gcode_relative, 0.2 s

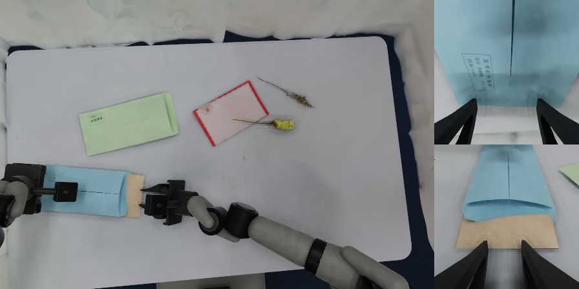R 358 155 11, 14 90 -42, 99 -16 0, 33. L 407 408 19, 3 18 -98, -99 15 0, 59. Camera 414 17 742, 9 -7 -99, -7 -100 6

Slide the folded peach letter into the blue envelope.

T1 G91 G1 X0.5 Y4.1 Z0.0 A0.0 B0.0 C0.0 S32.2
T2 G91 G1 X-0.6 Y-0.8 Z-0.2 A0.0 B0.0 C0.0 S58.3
